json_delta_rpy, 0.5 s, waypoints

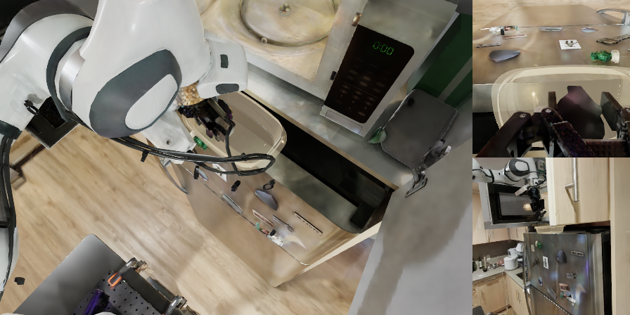R 533 -61 43, 18 -1 -98, 13 99 1, 50. Camera 297 -289 547, 37 26 -89, 58 -82 0

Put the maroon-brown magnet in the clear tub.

{"arm": {"position": {"x": 64.3, "y": 9.5, "z": -80.1}, "rotation": {"roll": 1.3, "pitch": 13.5, "yaw": 0.3}, "grip": 0.41}}
